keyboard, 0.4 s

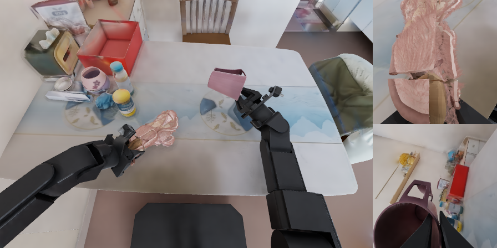R 163 404 368, -64 -20 74, 4 96 29, 10. L -145 487 190, 52 71 47, 64 4 -76, 29. Base. Camera 573, 1 86 50, 100 -1 0

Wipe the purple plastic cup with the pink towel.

R> x10 L> f47 w1 k2 x7
